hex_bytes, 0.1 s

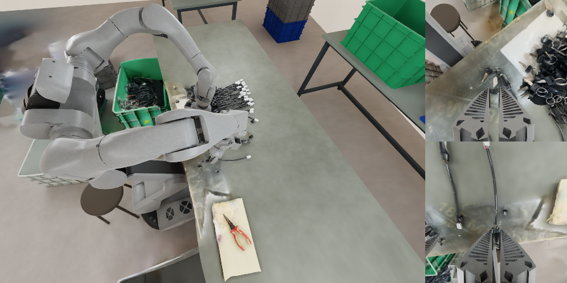R -5 860 399, -24 97 -3, 10 -1 -99, 18. L -67 905 618, -10 99 4, 34 0 94, 25. Camera 949, 1 86 51, 100 -1 0

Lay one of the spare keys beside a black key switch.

7EA7FC83E80E7EE7DFFFF7F77F78148037FE7F8FFF
